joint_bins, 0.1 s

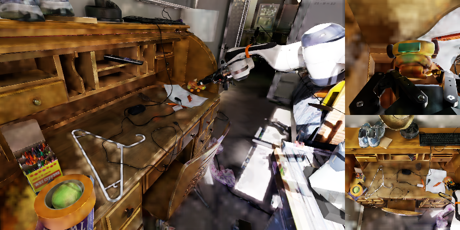R joints -92 85 57 -65 1 150 -87, 538 -675 87, 85 -3 -53, 4 100 0, 61. Camera 369 458 445, 25 -84 -48, -94 -32 7

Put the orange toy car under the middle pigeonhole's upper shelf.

128 128 128 128 128 128 128 63
